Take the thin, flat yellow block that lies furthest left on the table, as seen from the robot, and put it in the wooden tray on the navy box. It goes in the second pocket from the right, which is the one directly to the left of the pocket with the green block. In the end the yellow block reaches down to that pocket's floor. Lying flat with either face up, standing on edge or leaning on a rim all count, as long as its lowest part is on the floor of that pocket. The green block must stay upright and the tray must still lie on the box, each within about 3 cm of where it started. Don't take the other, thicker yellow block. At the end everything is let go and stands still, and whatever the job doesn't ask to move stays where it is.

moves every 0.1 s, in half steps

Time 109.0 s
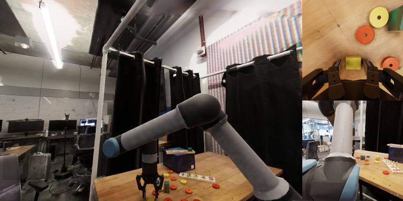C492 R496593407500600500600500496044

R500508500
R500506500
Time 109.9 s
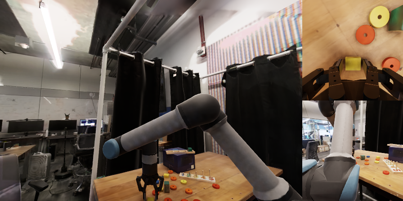C492 R496594407500600500600500496035

R500500500500500500460
R500500500500500500472
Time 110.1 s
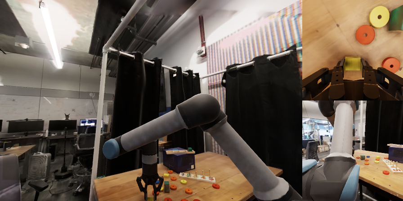C492 R496594407500600500600500496029

R500500500500500500471
R500500500500500500471
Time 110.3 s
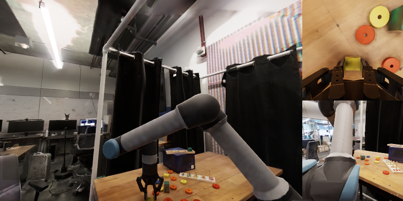C492 R496594407500600500600500496029

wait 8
R504478505
R505456509
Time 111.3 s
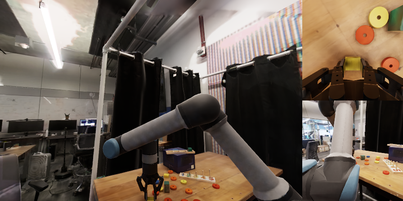C492 R496593407500600500600500496029

R519422528
R532406543
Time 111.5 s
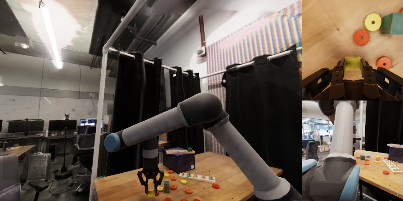C492 R498586410501600500600499496029

R545398559
R550404566
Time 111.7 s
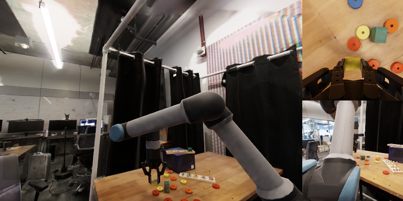C492 R502577415501600500600499496029

R553410572501498502490
R556414575
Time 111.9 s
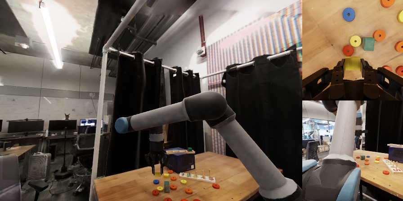C492 R507570422500600500600500497029

R559416576
R560418580500498500490
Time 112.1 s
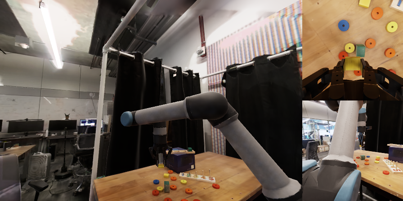C492 R513562429500600500600500497029

R562424581
R562428581
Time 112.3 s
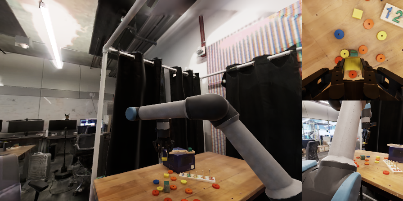C492 R518556436500600500600500498029

R541456552
R517480522
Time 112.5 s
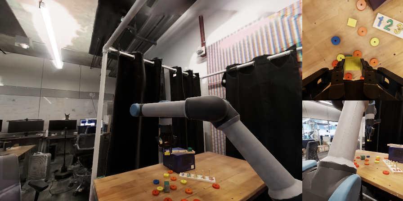C492 R522552441500600500600500498029

hold
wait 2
R511500528504498501490
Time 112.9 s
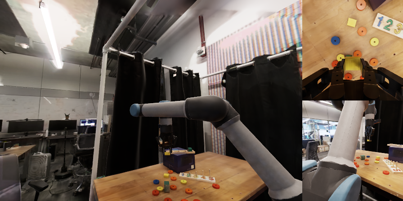C492 R522552441500600500600500498029

R550504602513498502490
R607508687524496503490
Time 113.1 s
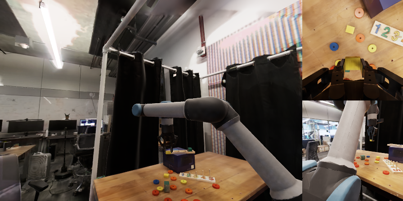C492 R527552451499600504600501499029

R664512734530498501490
R684512718529498498490
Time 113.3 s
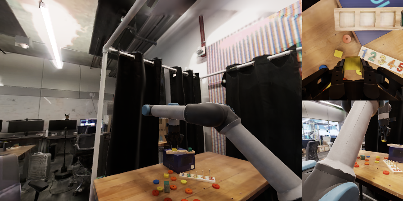C492 R542553473499599514600501500029

R647510652522500495490
R576506571511500496490
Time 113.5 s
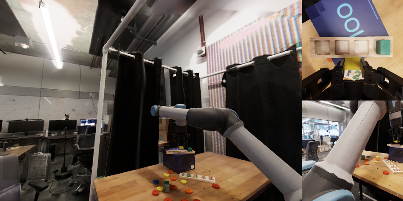C492 R555554485500598520600500500029

R520504519
hold
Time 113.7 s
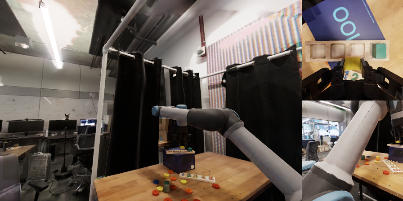C492 R556554486501598521600499500029

hold
hold
R502502508
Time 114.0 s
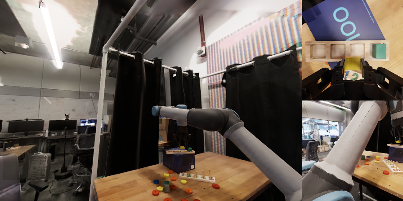C492 R556554486501598521600499500029

R507504515
R510506518
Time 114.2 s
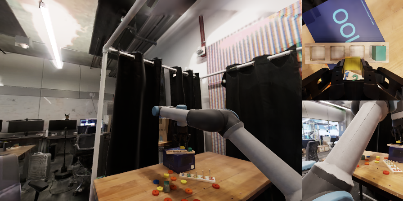C492 R557555488501598521600499500029

R509508516498498501490
R508508512
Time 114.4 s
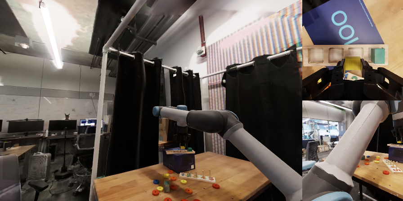C492 R557555489500598521600500501029

R508508512
R507508510
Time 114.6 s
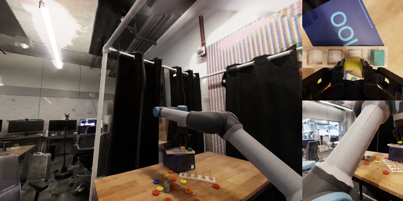C492 R558556490500598521600500501029

R504506507
R504506505
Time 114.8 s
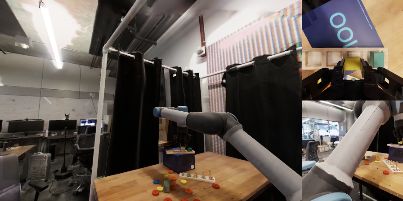C492 R558556491500598521600500501029

R504508505
R504510505
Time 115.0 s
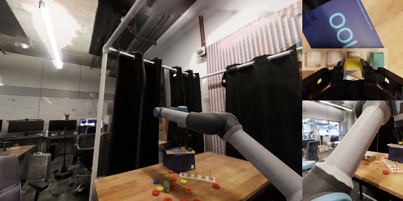C492 R558557491500598521600500501029

R504508505
R504508505
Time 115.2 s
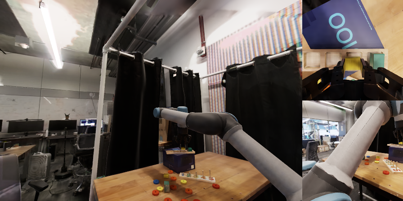C492 R559557492500598521600500501029

R504508505
R503508503
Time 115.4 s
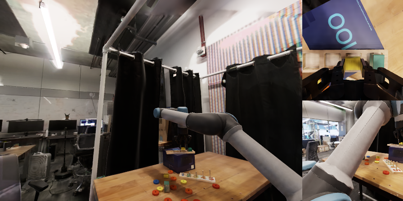C492 R559558492500598521600500501029

R502506501500498500490
R502506501
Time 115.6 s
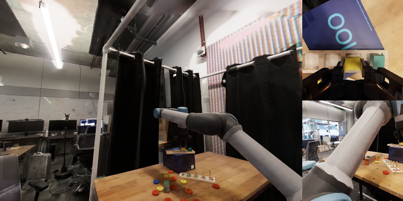C492 R559558492500598521600500502029

R502506499
R502506499
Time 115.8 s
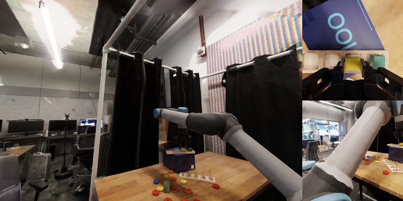C492 R559559492500598521600500502029

R502506499
R500504500
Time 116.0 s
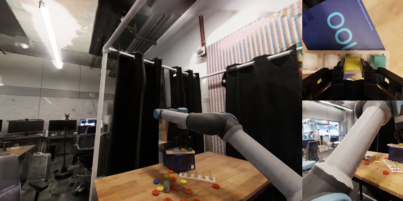C492 R559560492500598521600500502029

R502502499
R502504499
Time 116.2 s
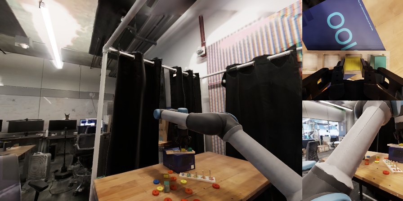C492 R559560493500598521600500502029

R502504499
R500504500
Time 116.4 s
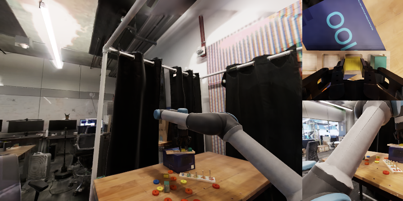C492 R559561493500598521600500502029

hold
hold
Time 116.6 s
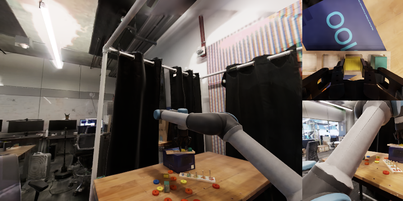C492 R559561493500598521600500502029

hold
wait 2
R502498499500500500514
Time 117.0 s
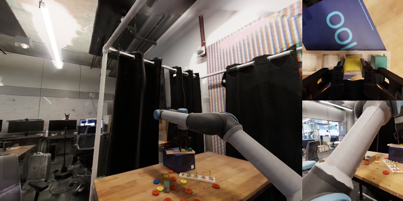C492 R559561493500598520600500502029

R502498499500500500510
R502498499500500500510
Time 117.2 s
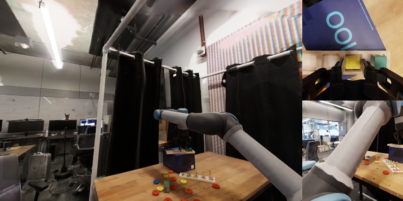C492 R559561493500598520600500502037

hold
hold
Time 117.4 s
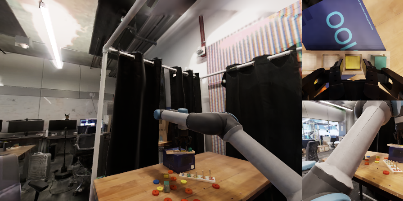C492 R559561493500598521600500502039

hold
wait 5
R498480494
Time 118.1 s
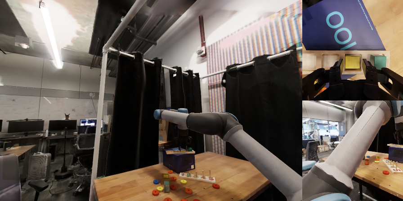C492 R559561492500598520600500502039

R499458490
R500428465
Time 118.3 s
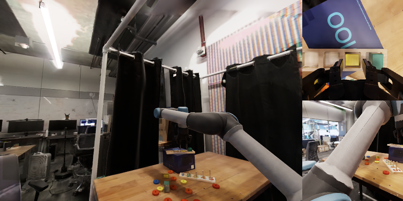C492 R559556491500598520600500502039

R500414444
R497418430500500500540
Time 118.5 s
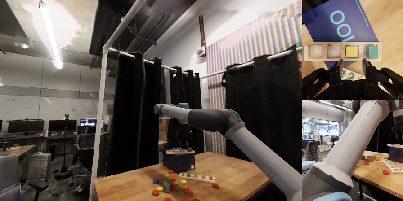C492 R560548485500598520600500502040

R497434434500500500540
R496466459500500500540
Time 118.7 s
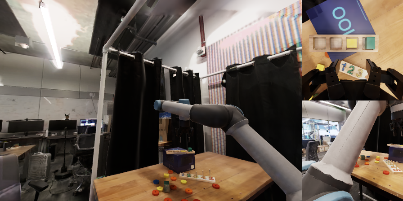C492 R560543480500598520600500502058

R497486482502500499533
R496500499502500499521
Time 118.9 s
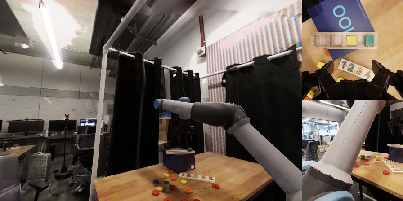C492 R560542479500598520600500501080

R496500499500500500510
R496500499
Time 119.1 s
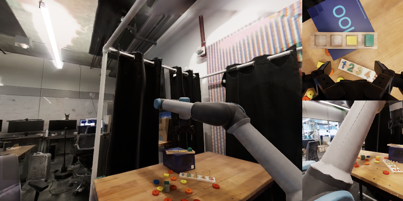C492 R560542479500598520600500501085

R496502501
hold
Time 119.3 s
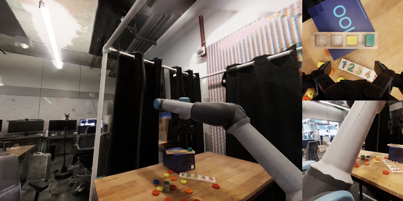C492 R559542479500598520600500502085

hold
hold
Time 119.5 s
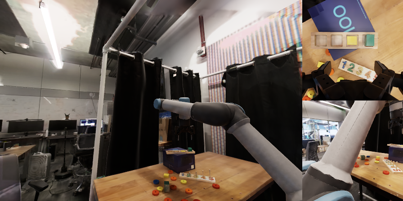C492 R559542479500598520600500502085

hold
hold
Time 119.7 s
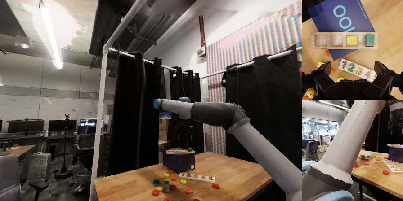C492 R559542479500598520600500502085

hold
hold
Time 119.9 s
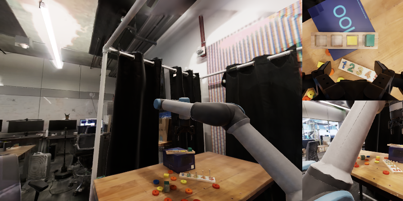C492 R559542479500598520600500502085

hold
hold
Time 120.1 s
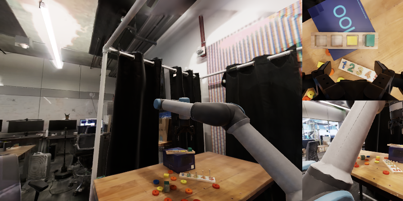C492 R559542479500598520600500502085

hold
hold
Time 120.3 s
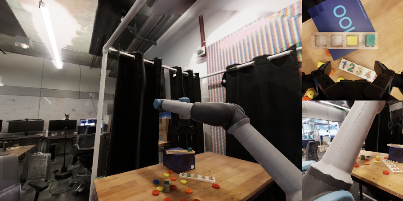C492 R559542479500598520600500502085

done
